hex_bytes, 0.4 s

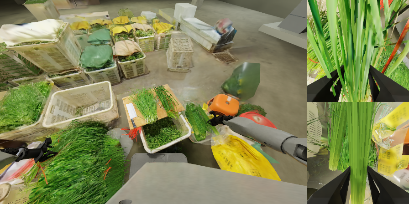R 604 874 314, -14 94 30, 91 0 42, 43. L -734 751 31, 30 94 14, 77 -15 -62, 53. Base. Camera 1176, 1 84 54, 100 -1 0

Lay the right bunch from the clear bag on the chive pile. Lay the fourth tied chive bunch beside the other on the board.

800800800800800800A01AB77447FB8158F06CE878800800800
